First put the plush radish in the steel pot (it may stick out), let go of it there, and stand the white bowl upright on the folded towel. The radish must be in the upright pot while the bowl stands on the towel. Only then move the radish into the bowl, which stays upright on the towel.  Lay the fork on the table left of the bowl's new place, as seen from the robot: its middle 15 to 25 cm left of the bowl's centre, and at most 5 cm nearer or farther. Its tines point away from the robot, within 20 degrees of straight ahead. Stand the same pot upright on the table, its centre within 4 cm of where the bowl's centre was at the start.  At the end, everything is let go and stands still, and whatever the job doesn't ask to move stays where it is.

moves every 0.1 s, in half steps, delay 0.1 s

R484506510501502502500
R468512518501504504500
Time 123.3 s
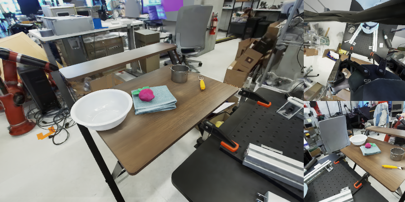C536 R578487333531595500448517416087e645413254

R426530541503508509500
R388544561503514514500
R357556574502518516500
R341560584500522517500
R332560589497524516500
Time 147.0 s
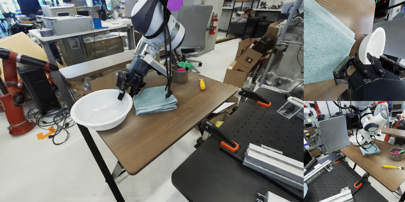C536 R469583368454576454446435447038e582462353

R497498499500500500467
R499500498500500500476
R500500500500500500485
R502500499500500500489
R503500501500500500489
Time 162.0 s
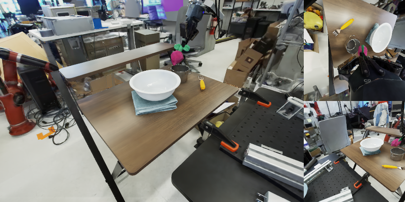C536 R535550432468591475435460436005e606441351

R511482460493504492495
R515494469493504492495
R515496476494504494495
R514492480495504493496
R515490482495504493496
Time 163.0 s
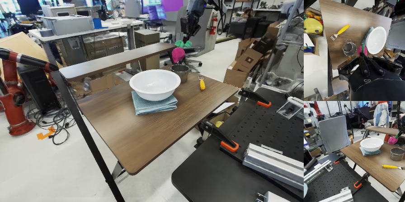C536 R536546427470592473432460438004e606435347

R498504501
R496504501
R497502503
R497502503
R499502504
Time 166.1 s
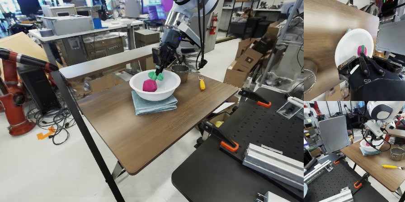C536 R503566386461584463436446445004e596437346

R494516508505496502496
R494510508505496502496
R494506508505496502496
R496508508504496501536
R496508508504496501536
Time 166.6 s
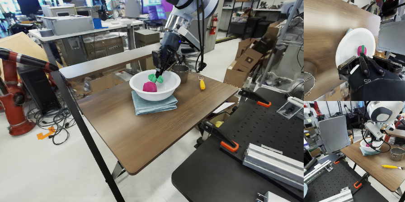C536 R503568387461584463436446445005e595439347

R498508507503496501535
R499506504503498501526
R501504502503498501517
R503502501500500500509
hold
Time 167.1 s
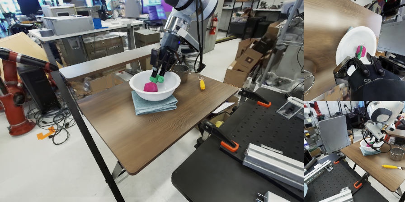C536 R502569387461585464437447443040e595439347

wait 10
R506484504
R512470509
R533446520499504496500
R552426526499506492500
R589438534500524477500
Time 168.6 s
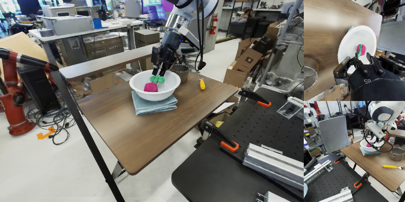C536 R504567390460585465437447443040e596438346

R618460534501542461500
R644482529503556450500
R655494519506564445500
R655498517510568445500
R650498521516572450500
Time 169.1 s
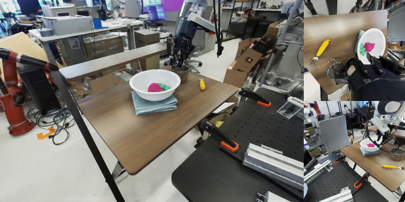C536 R525562400473593475413465464040e598430340

R646508522520572455505
R646520522523572458505
R629532518521564465505
R610542512522556471500
R576536505517542481500
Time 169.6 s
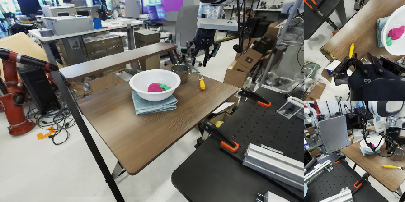C536 R552567408493599492400494503045e596424334

R551528499514530486500
R525516498510518492500
R509508497508510497500
R501504496506506498500
R501502496
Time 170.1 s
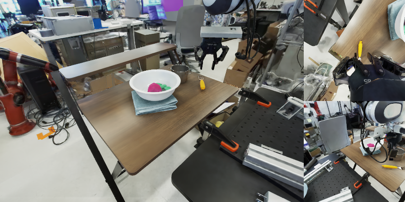C536 R560571409500600498402500518046e594425333

R501502496
R501502496
R502502493
R502502493
R501500496
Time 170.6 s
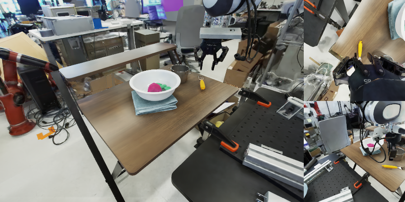C536 R560571409501600500402501519046e594424333

hold
R500496500
R500494500
R500494500
R500496500
R502496499
hold
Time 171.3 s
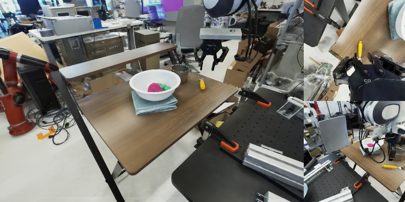C536 R560571408501600501402501519046e593425333

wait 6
R498520501
R496540501
R491578503498502501500
R484612508
R482622510
R479618514
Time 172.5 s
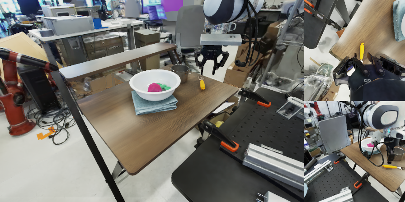C536 R562578407502600499402502519046e592427335

R478594514
R479570514501504504500
R480544516502506506500
R480528516502506506500
R480518516502504506500
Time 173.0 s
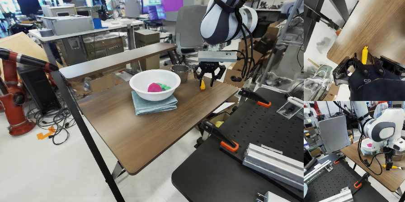C536 R562591406502600499402503519046e589435341

R480516516502504506500
R480516516501504504460
R481516513499504504460
R483516512499504504460
R488514508499502503466
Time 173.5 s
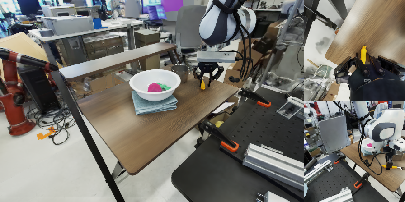C536 R560591407501600500402501520030e588436342

R496510506501502502475
R501508502501500502480
R502508499500500500480
R502508499500498500480
R504508499
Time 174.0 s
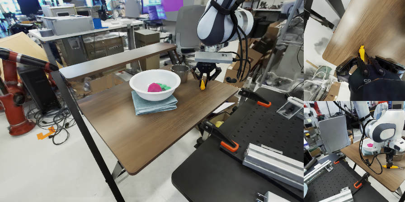C536 R559592408500600500402500522020e588437342

R504508499
R504508499
R504508499
R504490494
R507472491
R505420490
R502370489
R492338484
R486326471
R489356462
R493394456496500495490
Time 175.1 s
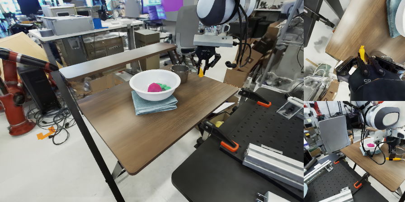C536 R555575411498600502402498521020e591429336

R506438457496500495490
R516468462495500493490
R525482468495500493490
R524484472495500493490
R522482473497500492490
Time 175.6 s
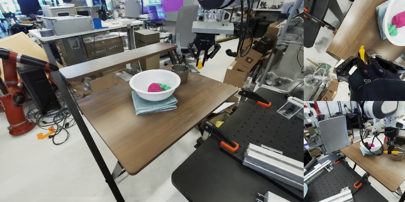C536 R552566409497600501402497521020e593423330

R521482476498500494490
R517480477
R513482483
R509486490
R505494496
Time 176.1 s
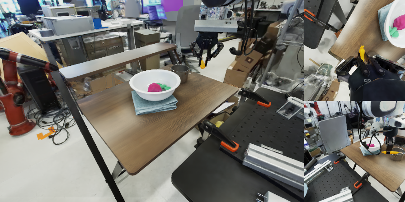C536 R554564406499600500402499521020e593421328

hold
R499504503
R498506505
R498506505
R498506505
R498506505
R498506505
R498506505
R496504506
R496504506
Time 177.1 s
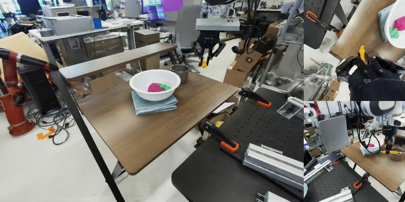C536 R555564405500600500402500521020e594420327

R496502508
R496500508
R496500508
R496500506
R497500503
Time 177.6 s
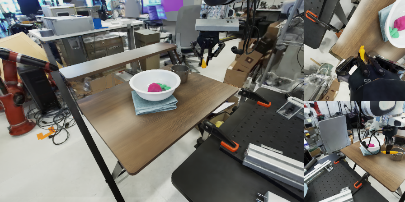C536 R555564406500600500402500521020e593421327

hold
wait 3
R485496488499496498490
R469494479501490497490
R430486453502478495490
R396478429504470494490
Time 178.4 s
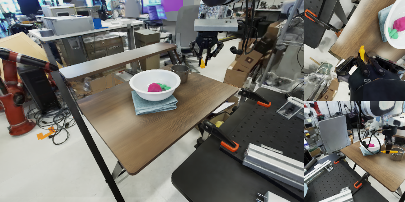C536 R552564405501600501402501518020e592421327

R369472406504462492490
R359468395504458492490
R359468391503456490490
R364470393502454489490
R370476396502454487490
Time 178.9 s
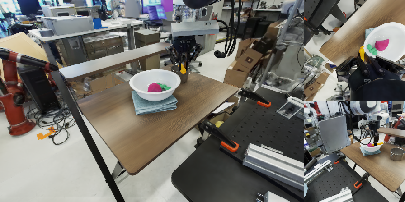C536 R526562389504600505400504492020e585421321

R369482400501456485490
R368490403500456483490
R365500406502456482490
R361510407502456482490
R360518410500456483490
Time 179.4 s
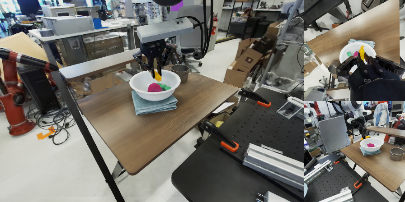C536 R499558368508599509408511463020e575423314

R364530415500456481490
R366536420500456481490
R396566446498464484490
R425592469497472486490
R466616501499482490490
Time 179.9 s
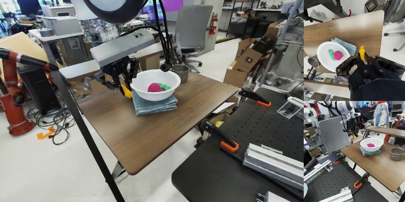C536 R475564351513598513420518443020e562434311

R493630522497488492490
R503612527498492494490
R502590525499492498490
R500562519498492501490
R500544513498492501490
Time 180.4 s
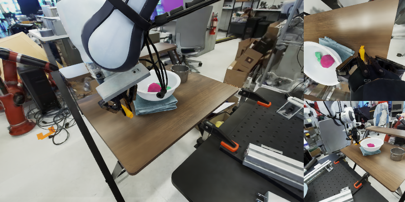C536 R475585352517598513423522440020e553448314

R501530510498494501490
R501526510498494501490
R501516508498494501490
R498510507498494501490
R496504508500494500490
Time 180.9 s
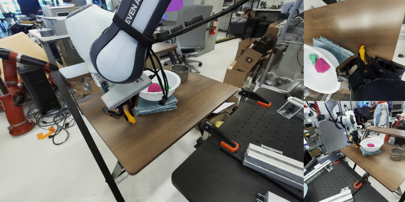C536 R476591353517598513423521440020e552451315

R498502505500494500490
R498502505500494500515
R498502505498494501515
R498502505498494501515
R499502504498496501508
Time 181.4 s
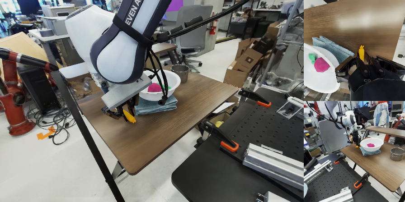C536 R476591353517598514424521439030e552452315

hold
hold
hold
hold
R499498496
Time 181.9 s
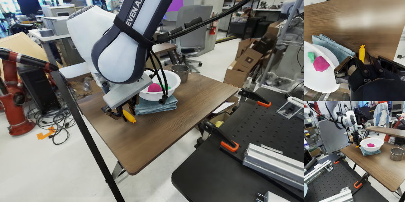C536 R476592354516598513425521437035e552452316

R499500496
R499500496
R501500496
R501500496
R501500496
R501500496
R501500496
R501500496
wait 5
R499482498
R496464495
R488418489
R484374484
R495348491
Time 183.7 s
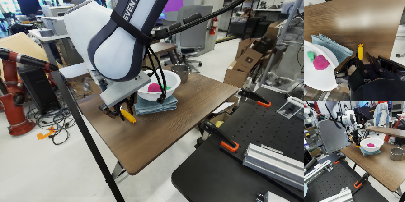C536 R473588353515598513424519438035e553450315

R508338499
R546366539499502498500
R579400572496506501500
R612438607494508502500
R630460626492508503500
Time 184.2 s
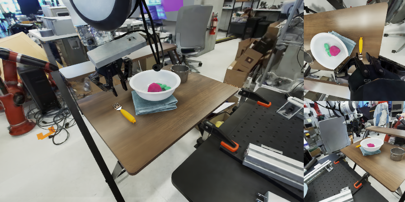C536 R473565359512598512423518439035e560438315

R630474632494508506500
R625482630493508509500
R621486625494508508500
R616488622494508508500
R612488624495508510500
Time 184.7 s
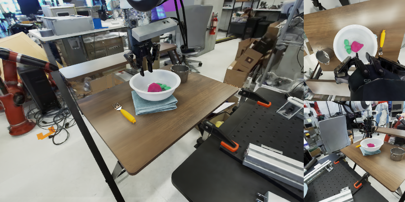C536 R495562386509599507419511443035e571433325

R608490625495508510500
R608492625495508510500
R605494628494508508500
R588494617494508508500
R572498608496506508500
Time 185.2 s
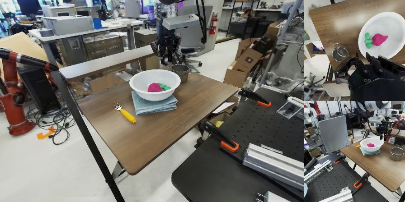C536 R516561411503600502415504448035e581433334

R547502579495504504500
R528506554
R509506526
R497502510
R496500501
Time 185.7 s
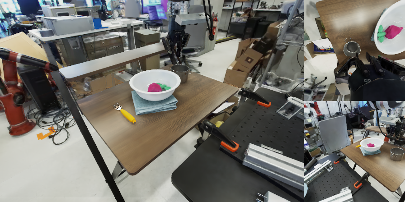C536 R525561425499600501413500451035e585436340

R497498499
hold
hold
hold
hold
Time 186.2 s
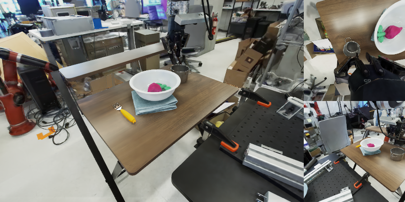C536 R525561425500600500413500450035e585436340

hold
hold
hold
hold
hold
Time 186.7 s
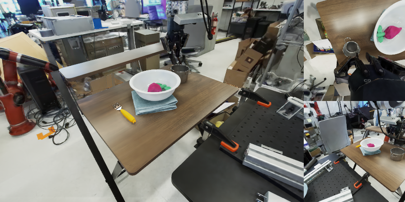C536 R525561424500600499413500450035e584438341

hold
R501520504
R498540505
R497576510
R492602513
R491606516
R491598516505500502500
R496572512506500504500
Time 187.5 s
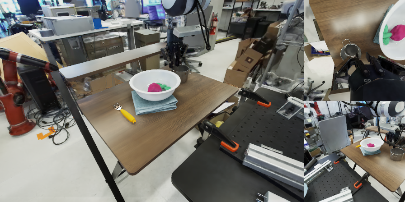C536 R525575424502600497413500450035e582444344

R498546507508500504500
R499522509507500502500
R499506509507500502500
R497498510507500502500
R497498510505500502500
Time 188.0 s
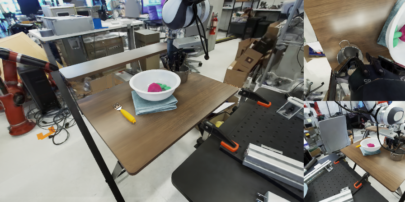C536 R525583423501600497413500450035e581449346

R496498508505500502465
R498498507505500502465
R499498504505500502468
R501500502504500501477
R503502497502500499486
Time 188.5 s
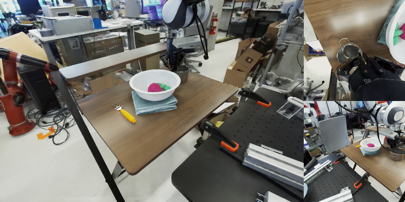C536 R524582425500600499413500450009e581449346

R504502494500500500495
R504502494500500500495
R504502494500500500495
R504502494
R504502494
R504502494
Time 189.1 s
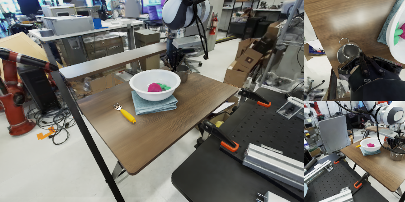C536 R524582425500600500413500450005e581449346

R504502494
R507486489
R511470483
R511422483
R508376487
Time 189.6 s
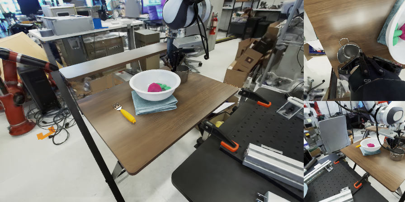C536 R525581424500600500413500450004e581447345

R497344492
R494330489
R492358484
R491394480
R495438479495502498496
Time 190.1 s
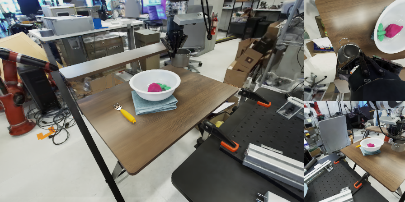C536 R524559425499600503414501450004e584436339

R498470482493502498496
R501484485493504498496
R500486487493504498496
R499484490495504498496
R497482492496504499496
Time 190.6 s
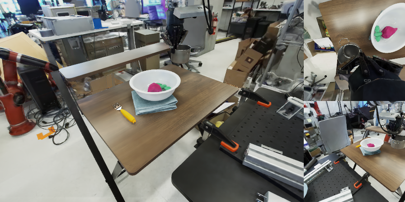C536 R523555424500600502414501449004e585433337

R496482495
R495484498
R496488499
R496496501
R497500503
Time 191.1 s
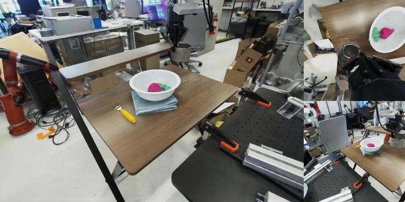C536 R523553422500600500413500450004e585432336

R499504504
R499504504
R499504504
R499504504
R499504503
R499504503
R497504503
R497504503
R499504503
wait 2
